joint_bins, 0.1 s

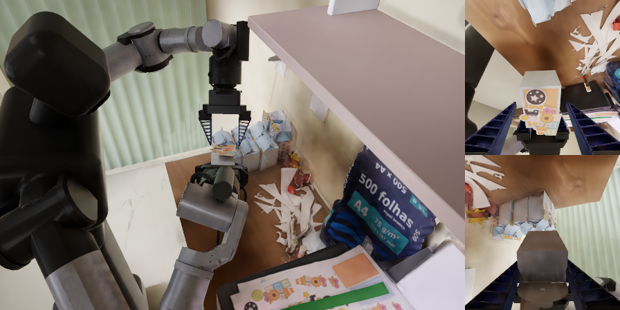R joints -28 -62 5 -130 -93 58 72, 366 -60 204, 32 77 -55, -92 38 -1, 62. L joints -98 49 -57 -72 120 91 -29, 393 5 225, -17 -46 -87, 92 -38 2, 79. Camera 189 -627 816, 24 68 -69, 94 -34 0

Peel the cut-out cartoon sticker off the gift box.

130 128 129 124 134 125 141 146 126 128 129 129 126 129 136 184
